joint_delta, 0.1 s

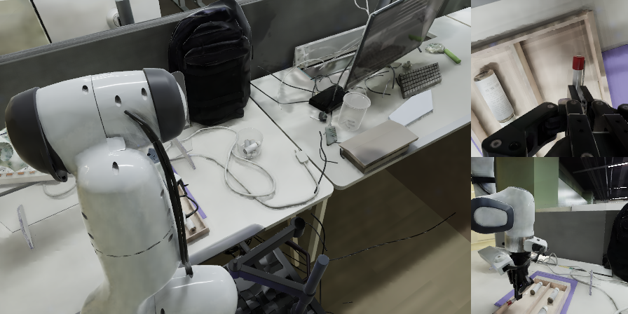R joints -19 15 11 -158 31 174 -23, 366 -71 60, 4 8 -100, 28 96 9, 8. Camera -211 -25 981, 58 -33 -75, -50 -87 0

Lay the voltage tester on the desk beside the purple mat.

R521464477478473474532492
